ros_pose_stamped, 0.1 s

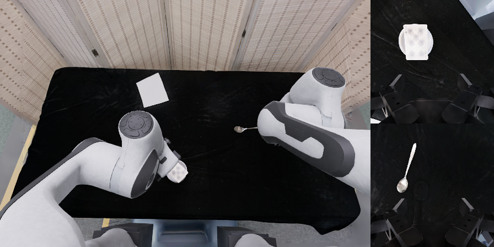R 414 -301 175, -1 2 -100, -86 -51 0, 85. L 293 103 166, 0 1 -100, -75 66 1, 85. Camera 133 -9 861, 41 2 -91, 4 -100 -1
right_pose: {position: {x: 0.4139, y: -0.3012, z: 0.1753}, orientation: {x: -0.868, y: 0.496, z: 0.012, w: 0.008}}
right_gripper: {position: 0.0848}
left_pose: {position: {x: 0.2933, y: 0.1034, z: 0.1660}, orientation: {x: -0.410, y: 0.912, z: 0.006, w: 0.001}}
left_gripper: {position: 0.0848}

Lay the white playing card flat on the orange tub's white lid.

right_gripper: {position: 0.0850}
left_pose: {position: {x: 0.2921, y: 0.1027, z: 0.1705}, orientation: {x: -0.407, y: 0.914, z: 0.003, w: -0.002}}
left_gripper: {position: 0.0849}
